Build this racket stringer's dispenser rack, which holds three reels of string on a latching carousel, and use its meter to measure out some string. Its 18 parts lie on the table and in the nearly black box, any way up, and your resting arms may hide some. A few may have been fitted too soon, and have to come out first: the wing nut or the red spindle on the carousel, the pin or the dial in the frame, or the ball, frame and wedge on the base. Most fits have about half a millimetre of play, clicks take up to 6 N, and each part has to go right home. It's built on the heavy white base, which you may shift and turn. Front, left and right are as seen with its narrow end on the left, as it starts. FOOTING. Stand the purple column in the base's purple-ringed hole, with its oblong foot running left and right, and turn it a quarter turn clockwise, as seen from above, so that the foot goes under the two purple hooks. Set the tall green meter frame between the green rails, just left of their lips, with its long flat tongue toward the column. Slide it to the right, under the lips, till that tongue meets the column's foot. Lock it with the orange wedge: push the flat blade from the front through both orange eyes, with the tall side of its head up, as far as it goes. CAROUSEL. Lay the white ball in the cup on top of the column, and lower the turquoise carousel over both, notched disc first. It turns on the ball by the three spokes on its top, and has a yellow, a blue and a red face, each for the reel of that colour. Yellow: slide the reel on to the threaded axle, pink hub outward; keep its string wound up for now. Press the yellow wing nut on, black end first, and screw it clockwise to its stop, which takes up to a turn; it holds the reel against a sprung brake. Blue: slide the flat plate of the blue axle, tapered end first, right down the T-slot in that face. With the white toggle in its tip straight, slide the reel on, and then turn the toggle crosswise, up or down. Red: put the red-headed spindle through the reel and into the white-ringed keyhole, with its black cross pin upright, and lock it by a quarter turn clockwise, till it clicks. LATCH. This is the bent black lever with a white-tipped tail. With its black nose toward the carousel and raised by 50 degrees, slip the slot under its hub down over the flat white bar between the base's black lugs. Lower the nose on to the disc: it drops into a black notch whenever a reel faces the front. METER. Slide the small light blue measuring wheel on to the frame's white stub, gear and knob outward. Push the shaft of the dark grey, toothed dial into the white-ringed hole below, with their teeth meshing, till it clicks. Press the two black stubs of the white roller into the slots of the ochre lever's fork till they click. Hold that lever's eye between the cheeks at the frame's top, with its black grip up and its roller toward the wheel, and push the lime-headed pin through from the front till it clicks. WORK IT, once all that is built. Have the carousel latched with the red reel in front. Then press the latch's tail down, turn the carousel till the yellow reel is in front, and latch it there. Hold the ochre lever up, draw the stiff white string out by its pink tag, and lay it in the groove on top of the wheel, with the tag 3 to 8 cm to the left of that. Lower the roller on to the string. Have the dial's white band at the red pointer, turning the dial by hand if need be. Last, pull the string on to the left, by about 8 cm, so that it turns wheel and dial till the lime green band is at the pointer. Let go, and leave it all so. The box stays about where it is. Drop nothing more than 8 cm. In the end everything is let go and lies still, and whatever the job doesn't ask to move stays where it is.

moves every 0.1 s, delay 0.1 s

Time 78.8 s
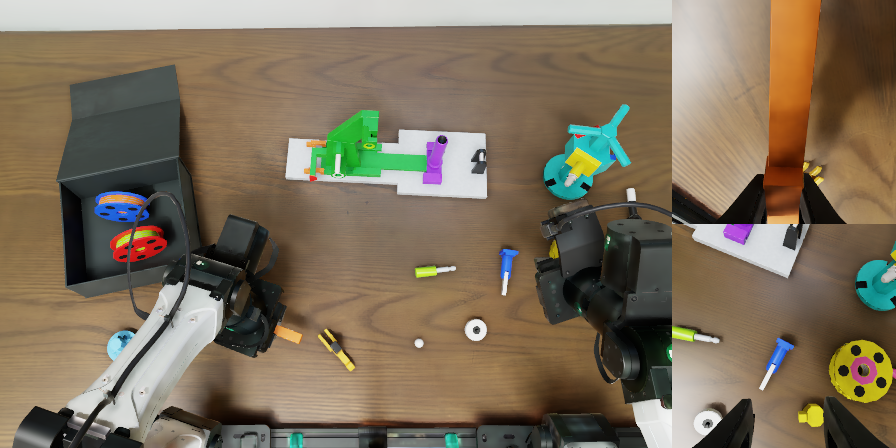C570 R566679303491580559594487532033 L474712285525597494537496593014

R481509497508502492500 L522468524507516503490
R483506496510504494500 L523471522507516503490
R481504496512503496500 L525470520507517503490
R481503495513503498500 L527470521507517502490
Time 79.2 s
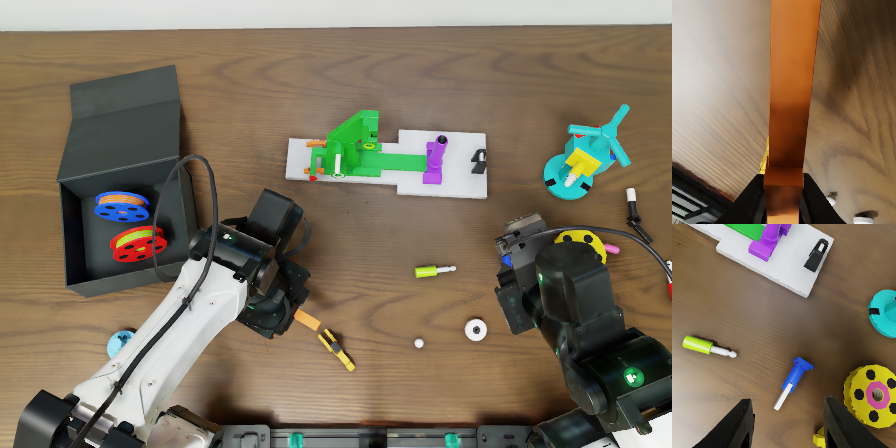C570 R557681303492575566591478536033 L481704289522597494550494586014

R483502493513503500500 L528471522508517502490
R483500492513504502500 L530473522507517502490
R483499492513503503500 L531473522507517502490
R485498491513503505500 L532474523507517502490
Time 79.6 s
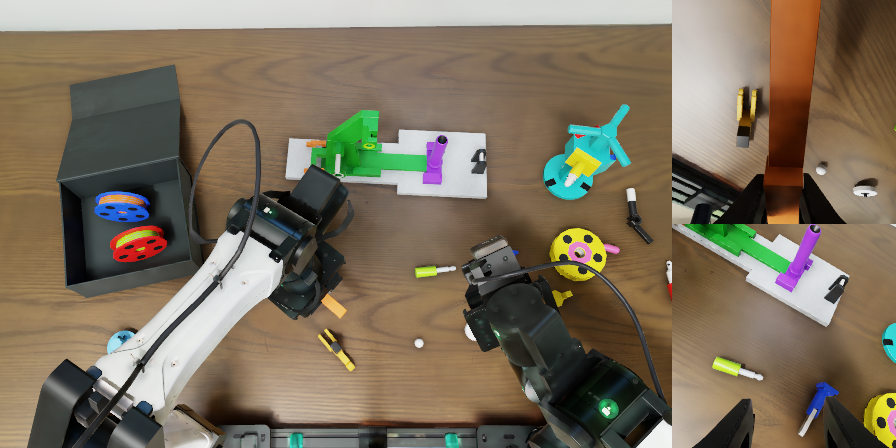C570 R545680299486563576589473538033 L493695294519598493566492574014

R486498489513503506500 L534475523508517501490
R487498489512503507500 L534476523508517501490
R489498489511503508500 L534476523508517501490
R491498488511503509500 L534477524508517501490
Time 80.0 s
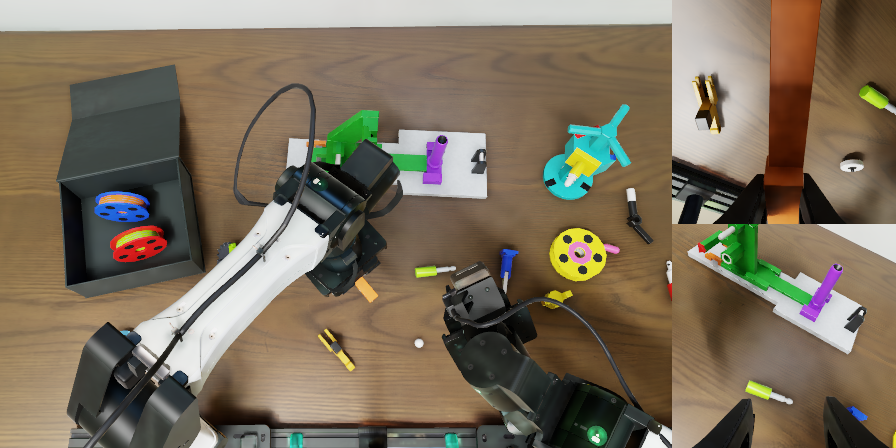C570 R537679295478551583589475539033 L505689300518598494578490562014

R491498488510502510500 L534478524508517501490
R496499492508504507500 L523483519507513501490
R496499494507503508500 L521487516507512501490
R494499494507502510500 L519490515507512502490
